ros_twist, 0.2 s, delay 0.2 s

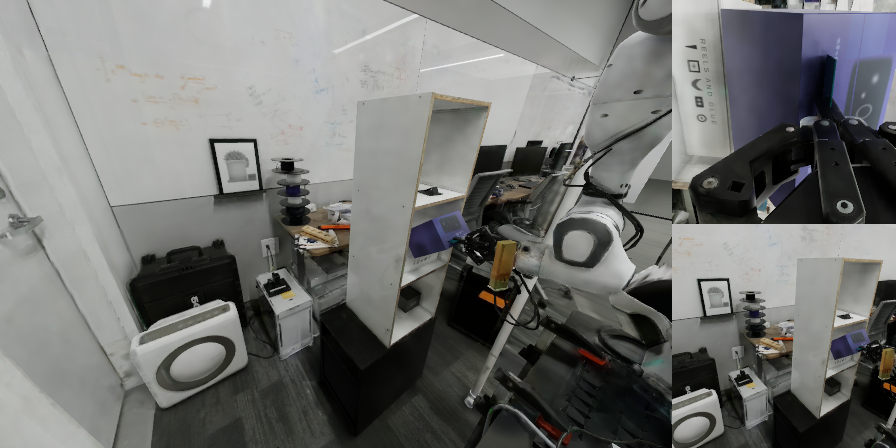R 507 -166 -114, 98 9 -15, 15 1 99, 3. Camera 169 519 216, 78 -48 -40, -52 -85 2

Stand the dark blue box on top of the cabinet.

twist: {linear: {x: -0.097, y: -0.013, z: 0.056}, angular: {x: -0.02, y: 0.09, z: 0.00}}
gripper: {position: 0.000}
